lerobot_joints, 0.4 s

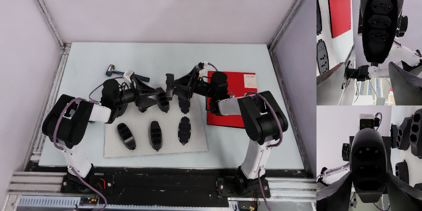R joints 19 110 49 57 -49 85, 369 -28 170, 38 92 -4, 1 -5 -100, 52. L joints -18 104 38 57 49 -84, 329 44 154, 38 -92 -9, 5 -7 100, 68. Camera -160 21 945, 49 1 -87, 2 -100 0
{"right_j1.pos": 18.6, "right_j2.pos": 110.0, "right_j3.pos": 49.2, "right_j4.pos": 57.1, "right_j5.pos": -49.3, "right_j6.pos": 85.3, "right_grip.pos": 59, "left_j1.pos": -17.9, "left_j2.pos": 104.3, "left_j3.pos": 38.5, "left_j4.pos": 56.9, "left_j5.pos": 49.3, "left_j6.pos": -84.2, "left_grip.pos": 77}

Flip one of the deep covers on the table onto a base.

{"right_j1.pos": 18.0, "right_j2.pos": 100.8, "right_j3.pos": 62.4, "right_j4.pos": 1.1, "right_j5.pos": -39.5, "right_j6.pos": 48.1, "right_grip.pos": 13, "left_j1.pos": -3.9, "left_j2.pos": 85.9, "left_j3.pos": 47.5, "left_j4.pos": -5.2, "left_j5.pos": 43.3, "left_j6.pos": -45.1, "left_grip.pos": 77}
